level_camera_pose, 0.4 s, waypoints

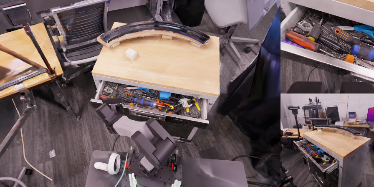R -104 937 458, 6 66 75, 99 -14 5, 4. Camera 854, 0 84 55, 100 0 0
R474734364506566575599486505004

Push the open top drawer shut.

R473735371496555584600499505000
